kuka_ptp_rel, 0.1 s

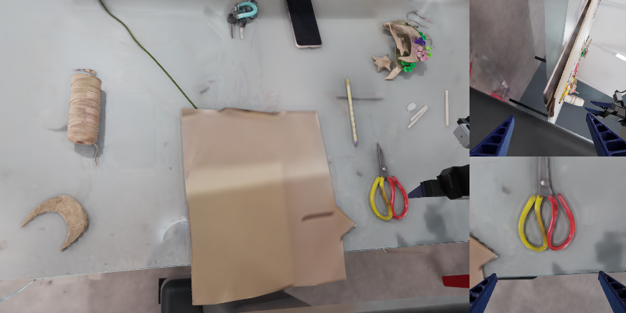R joints -44 -105 49 -135 -92 69 -42, 214 -334 143, 0 0 -100, 0 -100 0, 102. L joints 59 39 -24 -89 -15 -61 -23, -12 172 26, 73 -60 -32, 42 2 91, 76. Camera 154 199 700, 23 -20 -95, -4 -98 20

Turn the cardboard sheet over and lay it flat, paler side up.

R: GRIP(103.4)
L: PTP_REL {A1 0.25, A2 0.17, A3 0.09, A4 -0.36, A5 0.03, A6 0.10, A7 -0.03}
L: GRIP(74.8)
